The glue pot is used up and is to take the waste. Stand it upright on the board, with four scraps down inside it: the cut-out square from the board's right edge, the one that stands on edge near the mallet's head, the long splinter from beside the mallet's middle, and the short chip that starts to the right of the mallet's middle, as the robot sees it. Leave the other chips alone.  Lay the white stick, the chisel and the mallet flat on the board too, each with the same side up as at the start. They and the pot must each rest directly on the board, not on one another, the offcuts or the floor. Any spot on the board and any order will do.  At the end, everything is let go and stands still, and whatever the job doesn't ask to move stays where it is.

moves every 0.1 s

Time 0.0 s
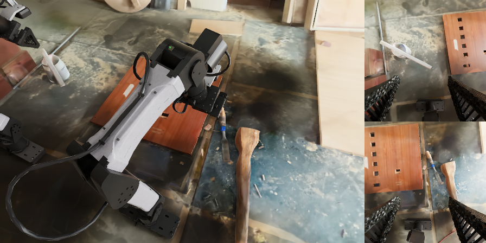C553 R512621355519590540590500456094 L358618429522588542589500454094

R509511497501499500486 L497510507497492501460
R518522493501498500486 L494520514495484502460
R525530491502496499492 L492529520493477502475
R526526493506494497500 L491531525493474502495
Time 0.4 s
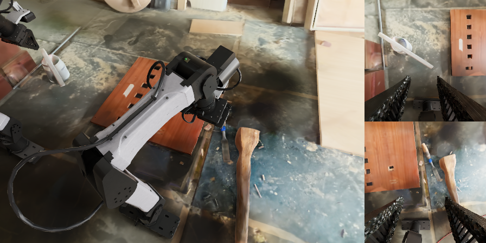C553 R518631351516592535589502454081 L357624431515591538594499465052

R525521496508492495500 L491528527495471502500
R525519498509491494500 L491526527496470502500
R526519499509490494500 L491526526496470503500
R526520499509490494500 L490527525495470503500
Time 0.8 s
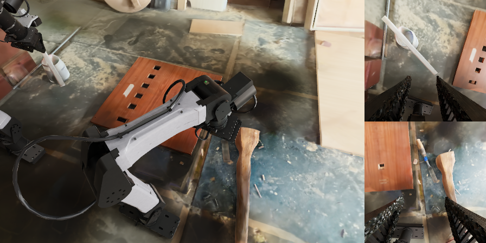C553 R526642347516591538590503457080 L354634438503595532600500491051

R527521499509490494500 L489528524495470503500
R527524499508490495500 L489527523495470503500
R529527500507490496500 L488525523495469503500
R529529500507491496500 L488524524496469504500
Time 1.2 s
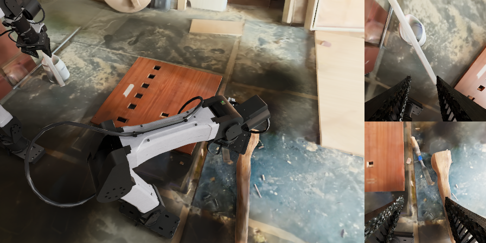C553 R535651343516589543592502461080 L353645444492597521598504517051

R529529500507491496500 L488522525496469504500
R529528499507491496500 L487521524496469504500
R530528499507491496500 L485521523496469504500
R527527499507491497500 L484521519495470505500
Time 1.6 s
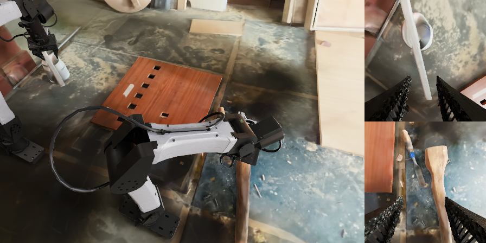C553 R544662340515588546594502465080 L351654454485598514590508543051

R519519501506493497500 L486514511496476504500
R516515502506493497500 L487508503496483504500
R513512502506494497500 L488501497496488503500
R512514501505494499500 L489499497496491503500
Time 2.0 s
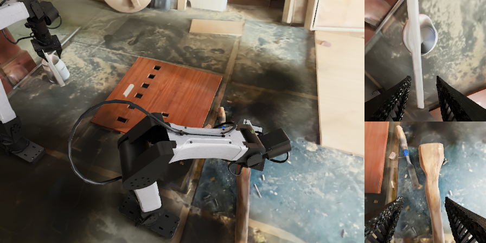C553 R549667339515586548595501469080 L350657457483598510583509555051

R510514500504495500500 L489500497496493504500
R506510502504496500500 L490502495495494504500
R505507502504496500500 L490501493496495504500
R505506502505497500500 L491499493496496503500
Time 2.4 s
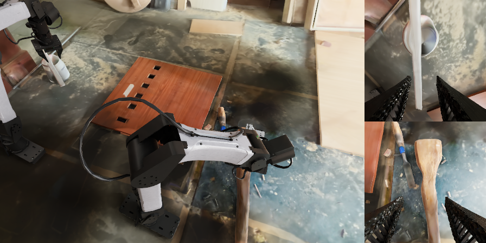C553 R552671338515586549596500471080 L350658458482598509581510558051

R504507502504497501500 L491498493496496503500
R504507502504497501500 L491498493496497503500
R504507502504497501500 L492499494497497503500
R503505502504497501500 L494500496497498502500
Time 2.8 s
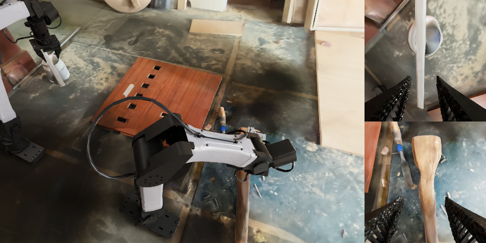C553 R554674338514585550596501472080 L348657457480598506579512560051

R502503502504498500500 L497500497
R501500503504498500500
R500499504504498501500
R498500503504498501500
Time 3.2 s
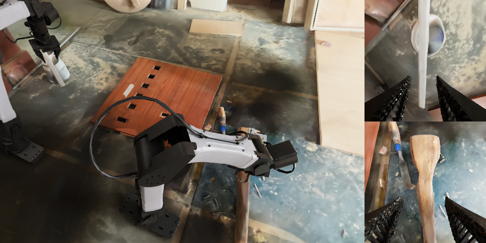C553 R554674338515585551596500472080 L348657456479598504579514560051

R498500503504498502500
R498500503503498501500
R498501502
R498500502
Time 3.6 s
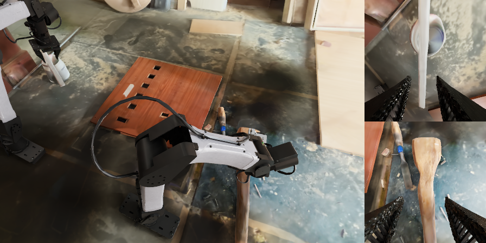C553 R554674338513584553597501474080 L348657456479598504579514560051

hold
hold
hold
R502515504 L496514501
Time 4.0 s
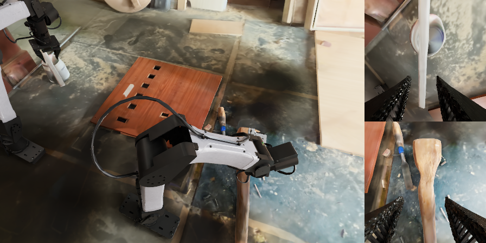C553 R554674339513583554597501474080 L348657456479598504579514560051

R504526507 L492526501
R505534508499499501500 L489534501501499500500
R506530509 L491531504
R507521510 L496517508505501499500
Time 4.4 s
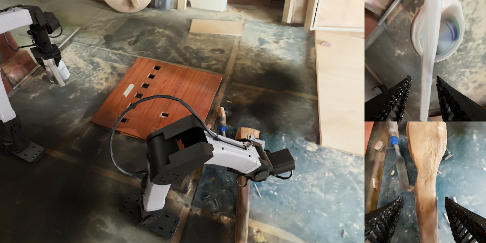C553 R555684339510584553597504475080 L344667454478598499577518562051

R506516510 L499508509506502499500
R505513508 L500504508505502499500
R503513507 L500503504504502500500
R502511506 L499503503503502500500
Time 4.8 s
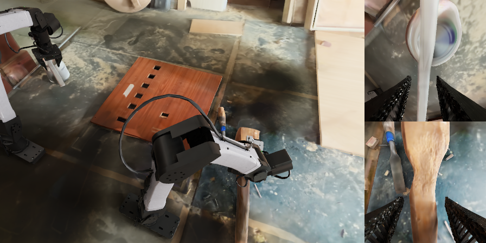C553 R556688341512584554597502476080 L344669456479598502577515562051

R501511506 L499503502503502500500
R501510505 L499503501502502500500
R501510505 L499503501
R500508504 L499502501502502500500
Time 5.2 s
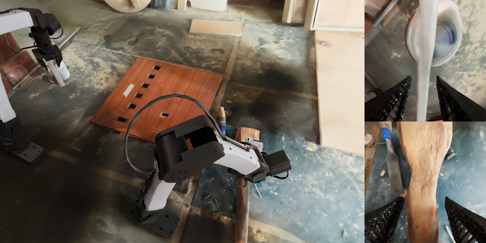C553 R557691342512583554597501476080 L344669456479598502577515562051

R500507504 L499502501502502500500
R499505503 L499502501
R499504503 L499502501
R498503503
